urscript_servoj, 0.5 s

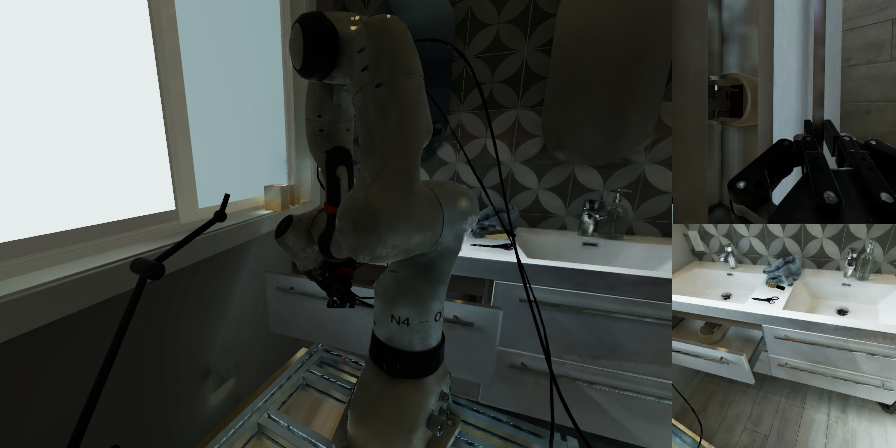R joints 68 17 -11 -151 -83 145 42, 285 262 -113, 57 -26 -78, -82 -16 -54, 13. Camera -429 -132 324, 83 52 -23, 53 -85 -1
servoj([1.1790, 0.3001, -0.1849, -2.6352, -1.4410, 2.5329, 0.7323])
rq_move(216)

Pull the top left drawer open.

servoj([1.2681, 0.2271, -0.0478, -2.7806, -1.2729, 2.5147, 0.7977])
rq_move(247)
